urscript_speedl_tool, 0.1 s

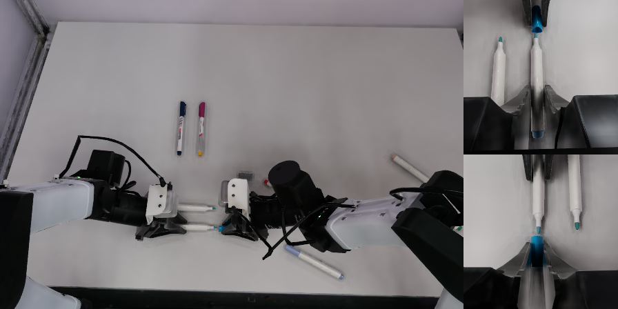R -10 762 229, -89 45 1, 2 1 100, 11. L -104 762 233, 90 44 -4, -3 -2 -100, 12. Camera 780, 0 89 46, 100 0 0

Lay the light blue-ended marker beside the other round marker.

speedl(in_tool([0.002, 0.002, 0.003, 0.00, 0.00, 0.00]), a=5) # right
rq_move(255) # right
speedl(in_tool([0.000, 0.000, 0.000, 0.00, 0.00, 0.00]), a=5) # left
rq_move(255) # left
